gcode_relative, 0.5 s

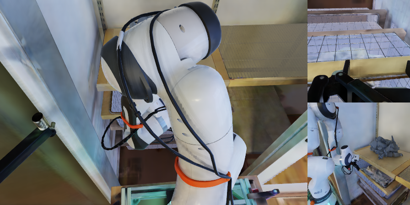R 402 174 -137, 35 9 -93, 5 99 11, 88. Camera -155 154 704, 60 -6 -80, -10 -100 0

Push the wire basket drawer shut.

G91 G1 X23.4 Y-0.5 Z-0.3 A-0.1 B-1.4 C0.1 S88.0
